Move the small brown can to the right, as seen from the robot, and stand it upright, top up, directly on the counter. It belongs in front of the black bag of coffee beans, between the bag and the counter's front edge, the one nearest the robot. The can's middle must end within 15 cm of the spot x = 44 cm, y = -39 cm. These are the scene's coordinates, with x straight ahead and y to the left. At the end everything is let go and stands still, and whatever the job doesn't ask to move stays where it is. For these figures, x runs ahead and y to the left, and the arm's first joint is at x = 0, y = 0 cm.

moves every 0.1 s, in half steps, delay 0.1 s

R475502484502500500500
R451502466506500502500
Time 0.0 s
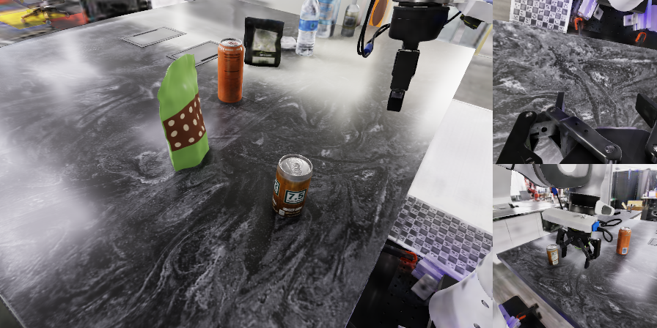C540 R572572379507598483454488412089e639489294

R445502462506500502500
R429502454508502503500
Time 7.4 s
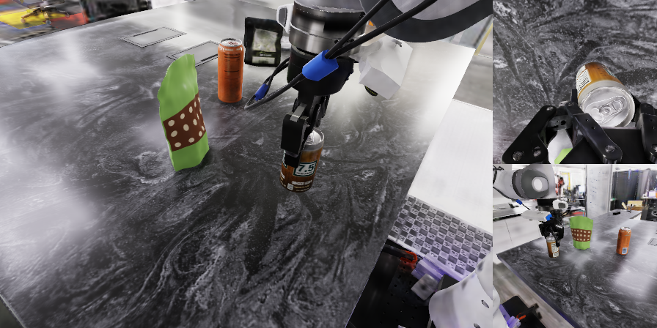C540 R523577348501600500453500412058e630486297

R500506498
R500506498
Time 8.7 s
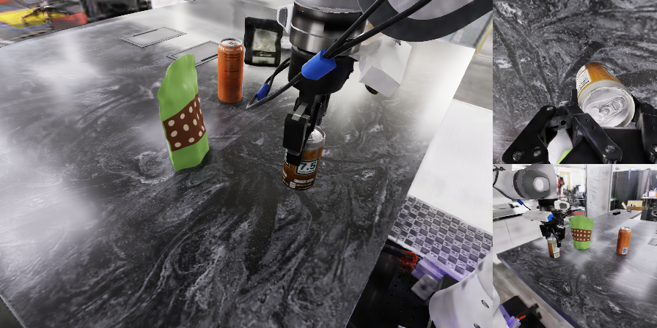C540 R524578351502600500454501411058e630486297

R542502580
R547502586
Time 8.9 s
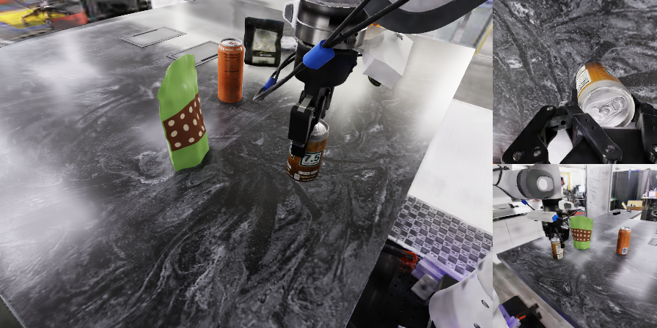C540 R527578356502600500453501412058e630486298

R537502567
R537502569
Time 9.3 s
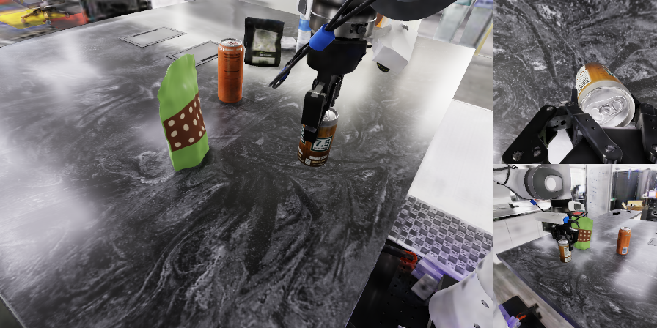C540 R533578365502600499453500412058e630485298

R530498573
R528498576
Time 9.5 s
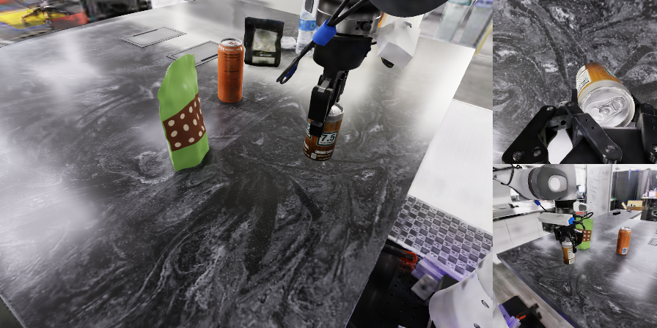C540 R537578371502600499453500412058e630485299

R528496582
R531496593
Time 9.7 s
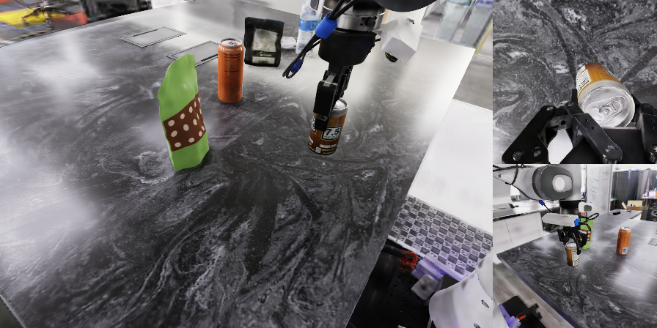C540 R539578374502600499453500412058e629485299

R524496578
R526498582
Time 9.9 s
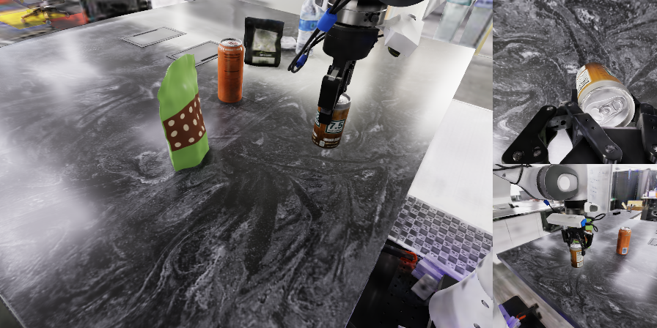C540 R543578381502600499453500412058e628485300

R527498584
R533498595
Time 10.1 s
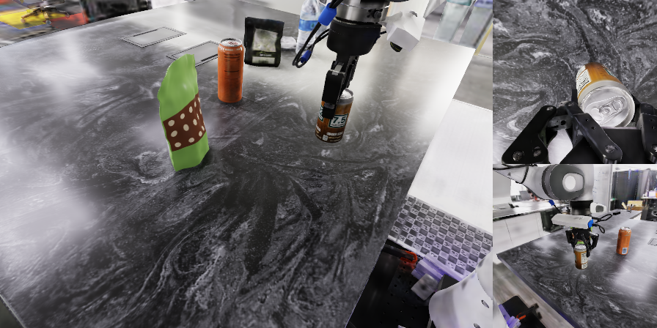C540 R545578386502600499453500412058e627484302

R526498580
R528498582
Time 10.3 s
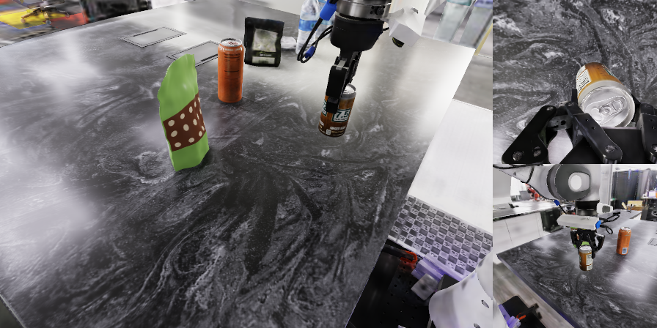C540 R548578391502600499453500412058e625484303

R527498586
R533498597
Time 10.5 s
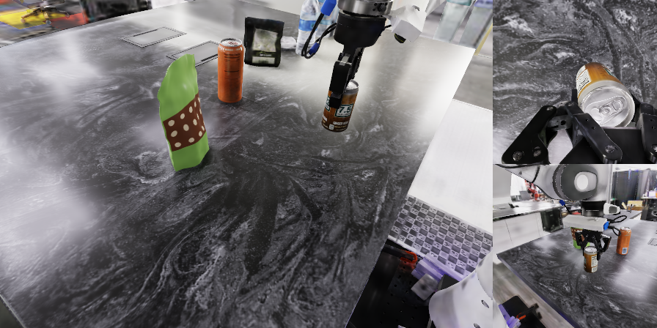C540 R550578395502600498453500412058e624484305

R526498582
R529498587
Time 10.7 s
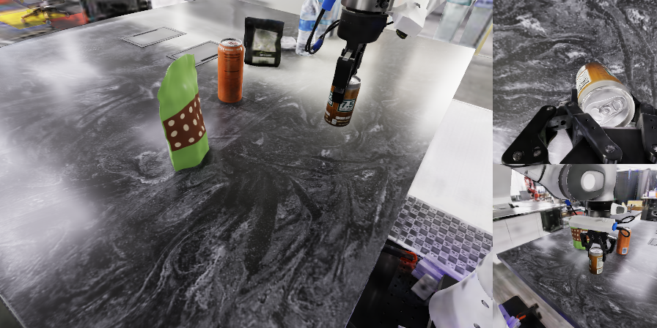C540 R553578402502600498453499412058e622483307

R531498589
R536498599
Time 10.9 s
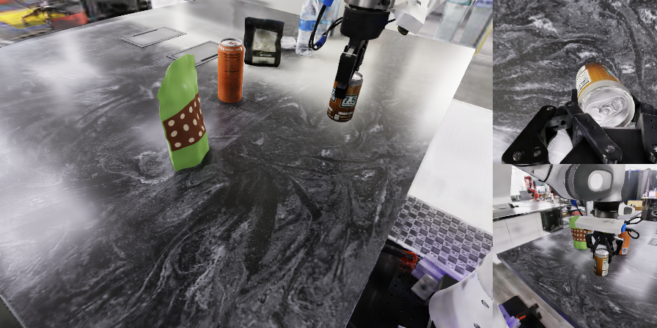C540 R555578405502600498453499412058e621483309

R530498583
R529498587
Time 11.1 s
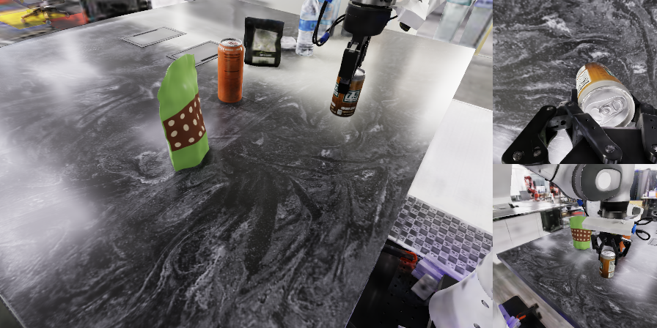C540 R559578412502600498453499412058e619483312

R529498589
R534498599
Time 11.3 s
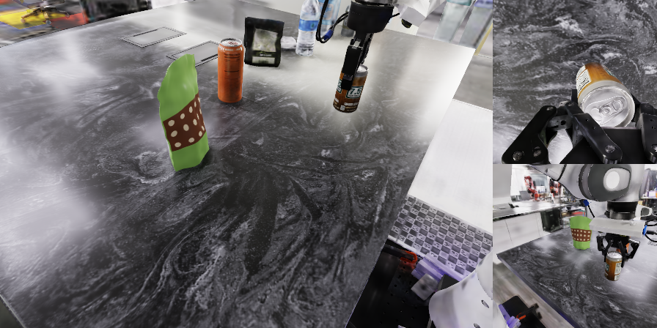C540 R562578417502600499453500412058e617482314

R526498582
R527500586
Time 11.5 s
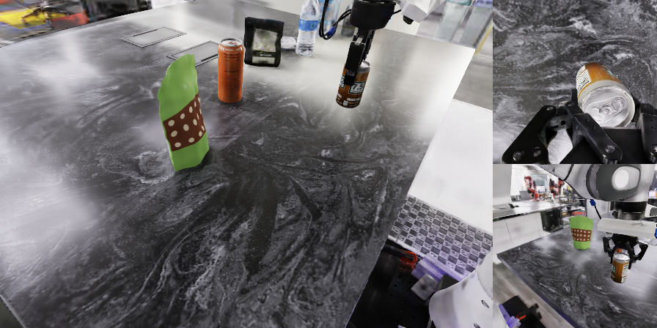C540 R565578423503600499454500411058e615482317

R525500588
R529498597
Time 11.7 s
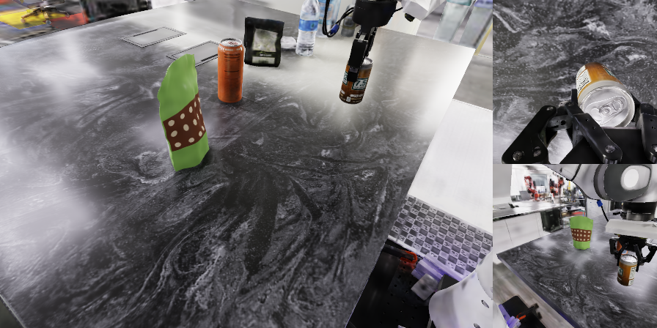C540 R568578427503600499454501411058e613483320

R524498582
R525500586
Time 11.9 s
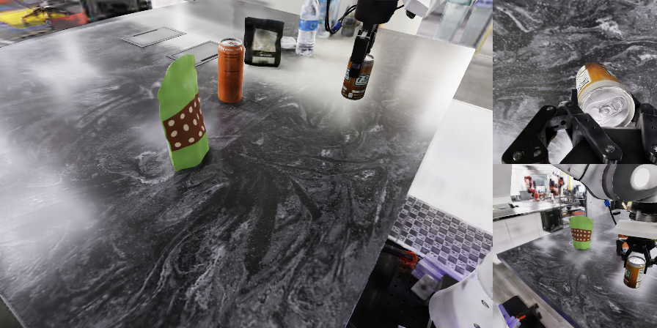C540 R570578433503600499454501411058e611483323

R527502588
R531502597
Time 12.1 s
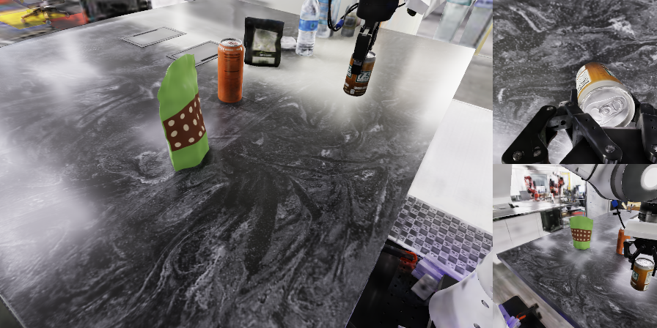C540 R573578438503600500454501411058e608484326

R526502580
R521520570
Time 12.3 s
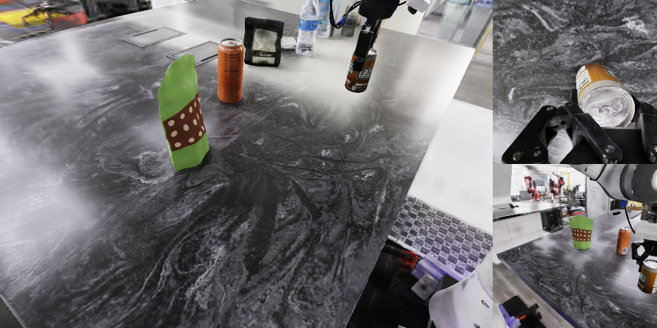C540 R576578444502600500454501411058e606484330

R514534557
R510542549
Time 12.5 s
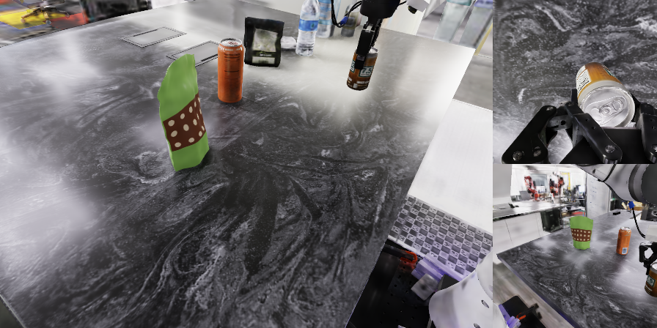C540 R578580448503600500454501411058e603485333

R510540547
R509534545
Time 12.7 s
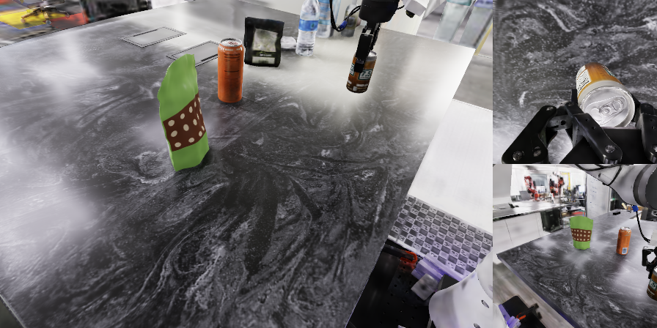C540 R579583450503600498454500411058e601487336

R505524539504500504490
R501518532504500506490
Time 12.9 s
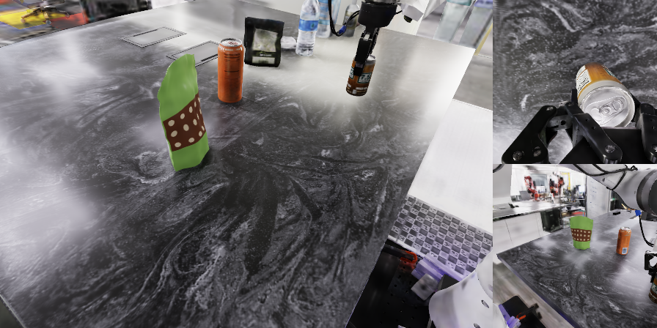C540 R580586452503600498454500411058e600488338

R498516526504500506490
R498516522504502506490
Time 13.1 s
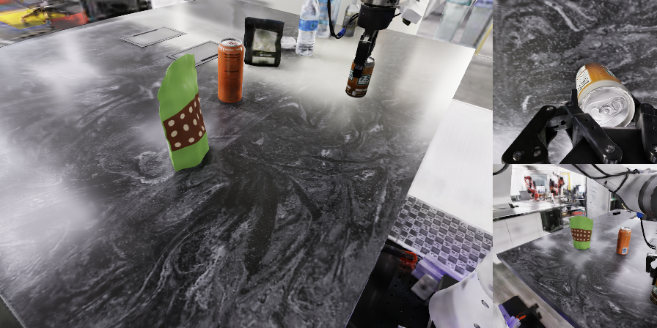C540 R580588453503600498454500411058e599488339

R498516520504502504490
R497518518504502504490
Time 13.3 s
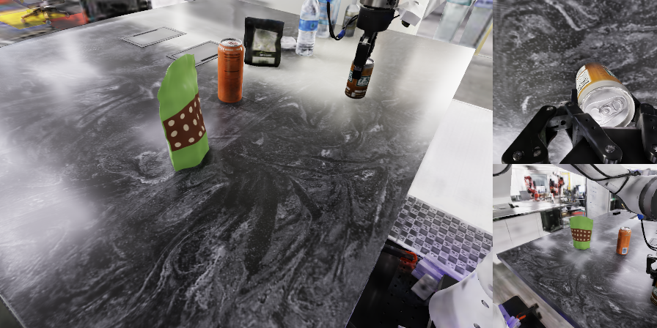C540 R580589453503600498454499411058e599488340

R497518516504502506490
R497514514506502506490
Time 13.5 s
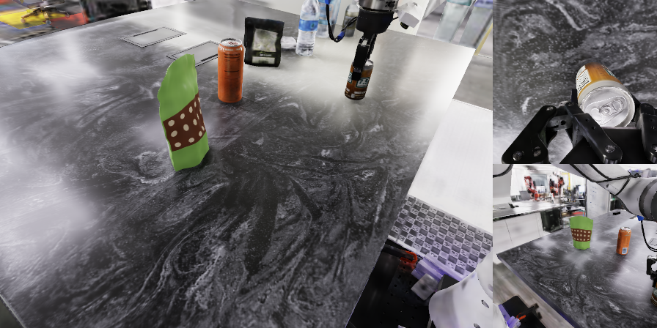C540 R580590454504600498454500411058e598489341

R497508514506502506490
R499504510504502506490
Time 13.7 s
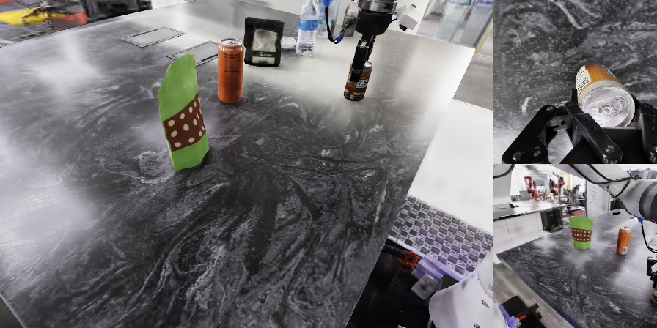C540 R580591454504600498454500411058e598489341

R499504508504502506490
R499504508504502506490
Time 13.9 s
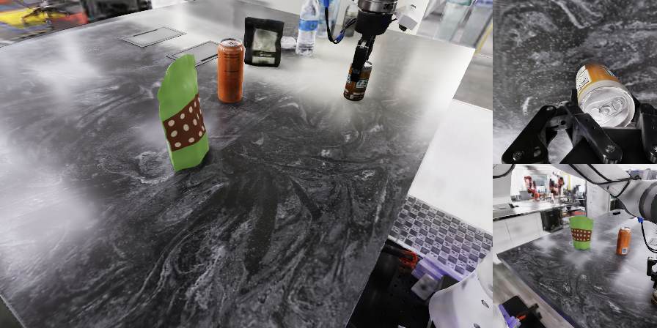C540 R580591454504600498454500411058e598489341

R499504508504502506490
R500502506
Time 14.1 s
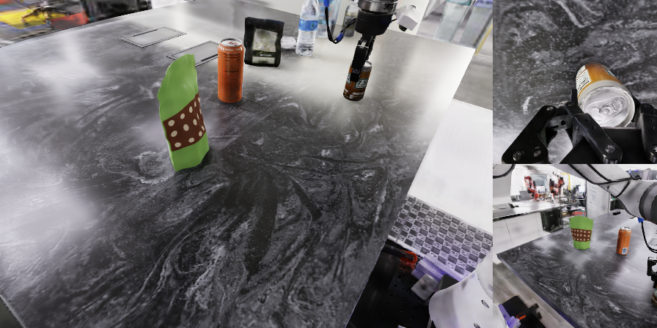C540 R580591455503600499454500411058e598489341

R500502504
hold
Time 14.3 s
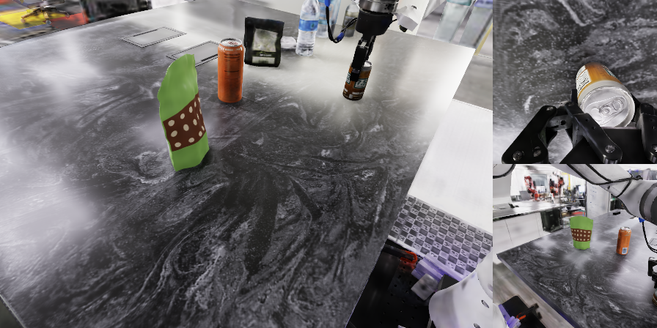C540 R580591455501600500454500411058e598489341

hold
hold
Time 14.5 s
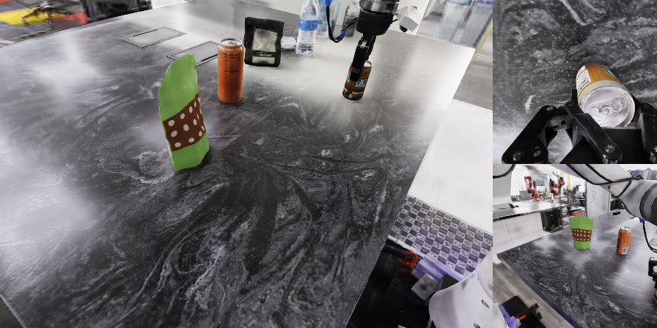C540 R580591456501600500453500412058e598489341

hold
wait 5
R500502498500500500531
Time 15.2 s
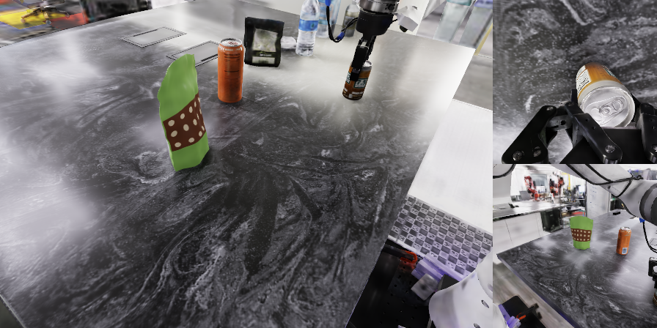C540 R580591456501600500453500412058e598489341

R500502498500500500531
R500502498500500500531
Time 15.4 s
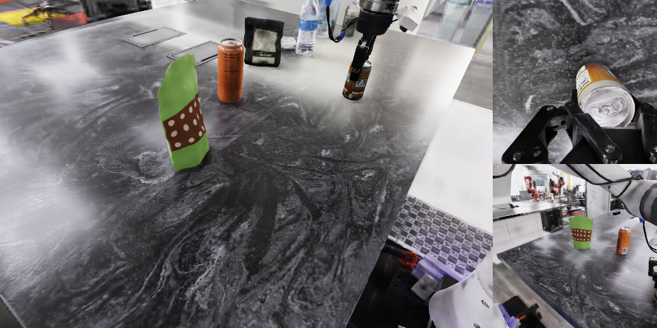C540 R580591456501600500453500412062e598489341

R498500498500500500523
R498498498500500500513
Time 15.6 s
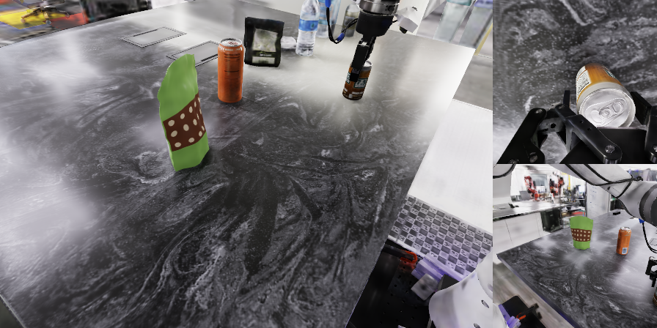C540 R580592456501600500453500412080e598489341

R498496500
R498496500
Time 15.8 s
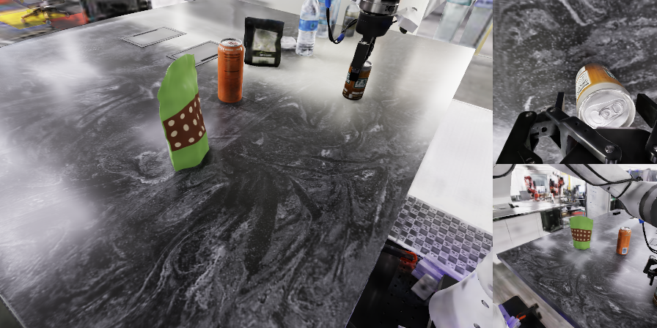C540 R580592456501600500453500412089e598489341

hold
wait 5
R500456500
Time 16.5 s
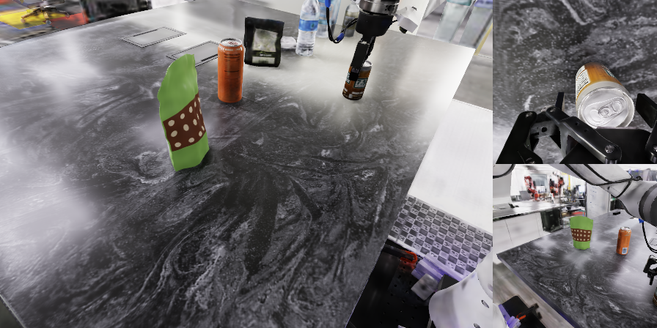C540 R580591456501600500454500411089e598489341

R500416498
R502372498
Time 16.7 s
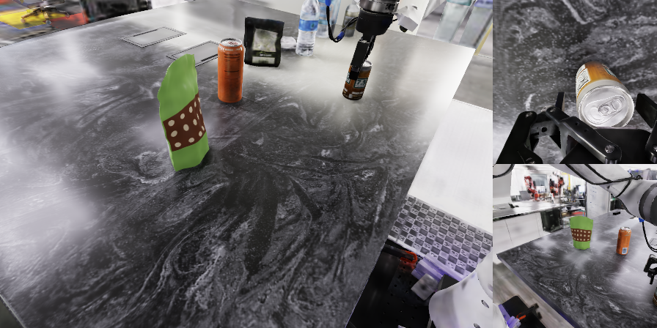C540 R579590456500600501454501411089e598489341

R507344492
R511380493496502496500
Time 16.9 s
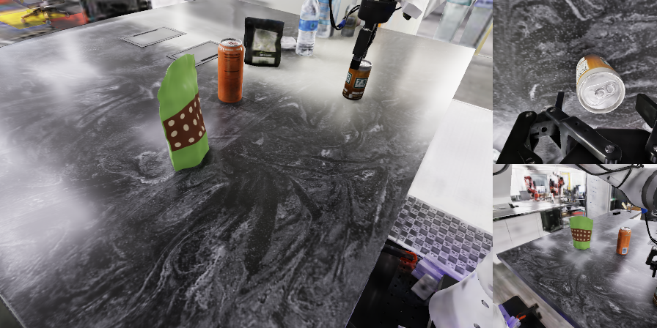C540 R578581456498600502454501411089e600488339

R513428493496502494500
R515476493495504492500
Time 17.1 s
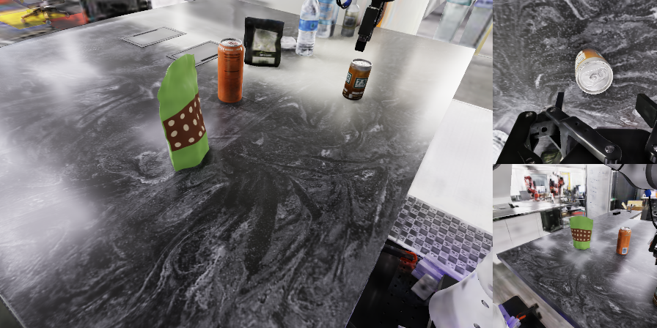C540 R578570456497600502455501411089e602487337

R514504495493504489500
R512510497493504489500
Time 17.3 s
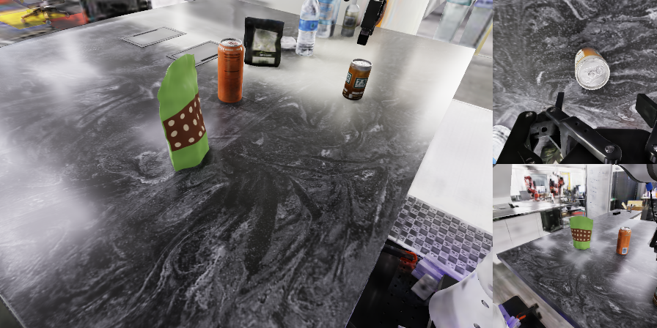C540 R578568456497600503455501411089e603486336

R512508499495504490500
R510506503497504492500
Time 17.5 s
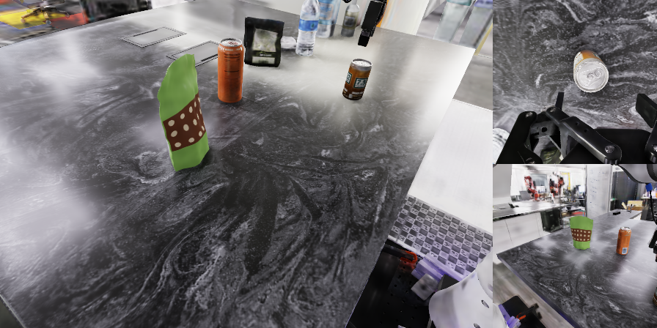C540 R579568455498600501455500411089e602486336

R506502504498504494500
R502498504
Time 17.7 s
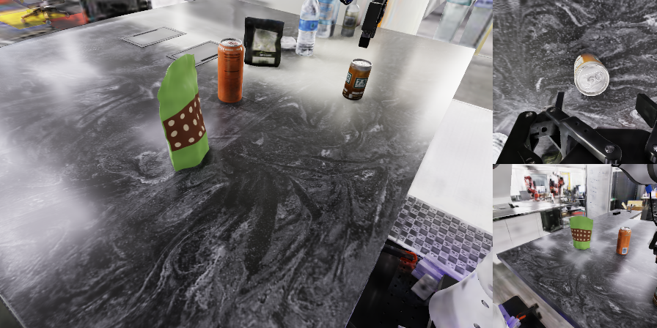C540 R579569455500600500454500411089e602487337

hold
hold
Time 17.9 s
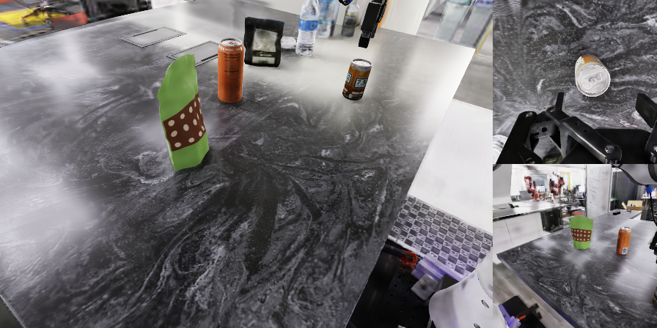C540 R580569455501600500454501411089e601487337

hold
hold
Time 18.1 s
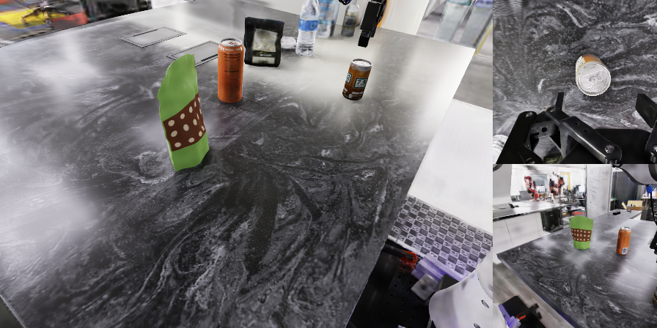C540 R580569456502600500453501412089e601487337

hold
hold
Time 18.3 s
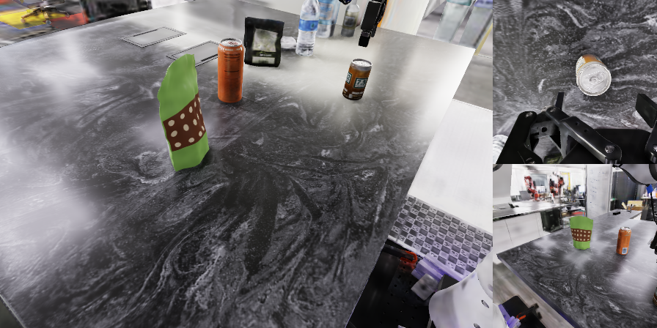C540 R580569456502600500453501412089e601487337

hold
hold
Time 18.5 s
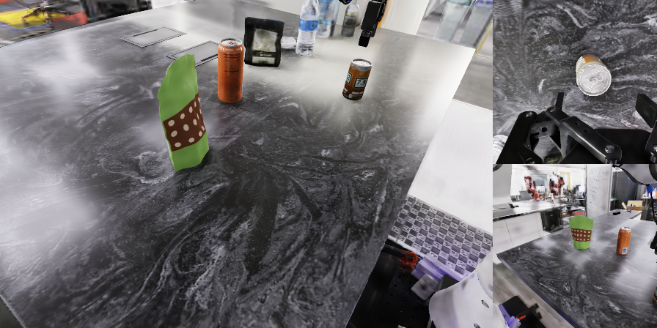C540 R580569456502600500453501412089e601487337

hold
hold
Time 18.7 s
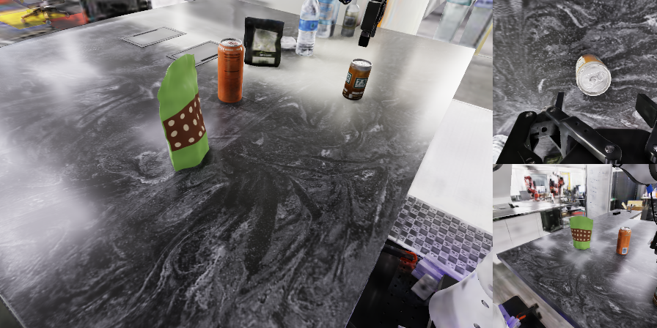C540 R580569456502600500453501412089e601487337

hold
hold
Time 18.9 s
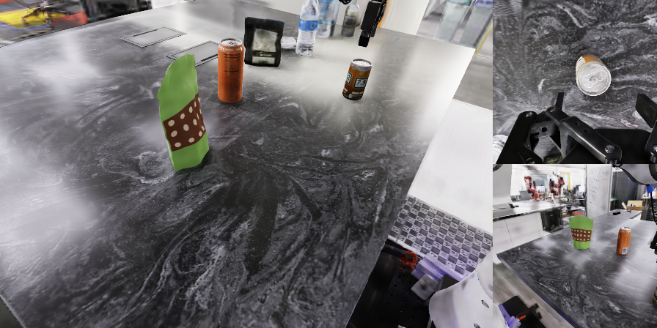C540 R580569456502600500453501412089e601487337

hold
hold
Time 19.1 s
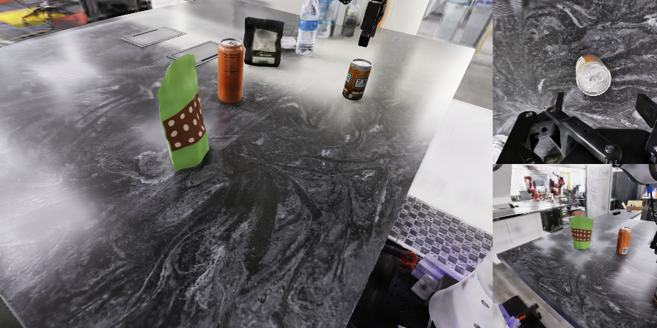C540 R580569456502600500453501412089e601487337

hold
hold
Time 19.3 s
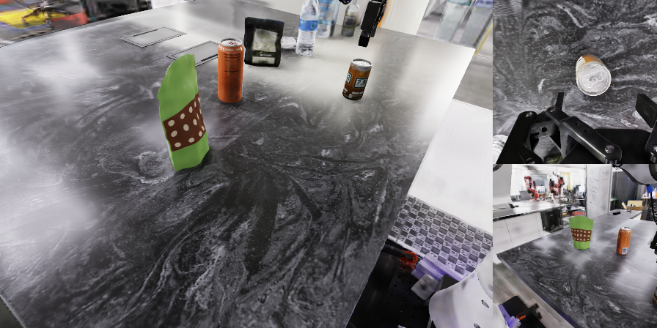C540 R580569456502600500453501412089e601487337

done
